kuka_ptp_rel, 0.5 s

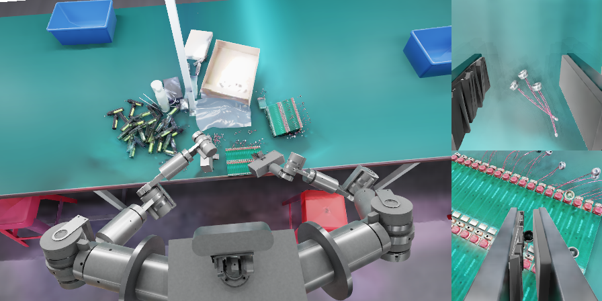R joints 135 -59 -143 -99 18 70 42, 529 -164 67, 69 35 -63, 44 -90 -2, 6. L joints 35 100 -42 -46 -34 93 36, 514 67 35, -1 -14 -99, -100 5 0, 42. Camera -105 10 1381, 46 -2 -89, -8 -100 -2

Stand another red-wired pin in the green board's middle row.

R: PTP_REL {A1 0.19, A2 -0.22, A3 -0.19, A4 0.25, A5 -0.10, A6 0.36, A7 -0.25}
R: GRIP(4.0)
L: PTP_REL {A1 0.64, A2 -0.63, A3 -0.27, A4 -0.67, A5 -0.06, A6 -0.88, A7 0.48}
L: GRIP(14.2)
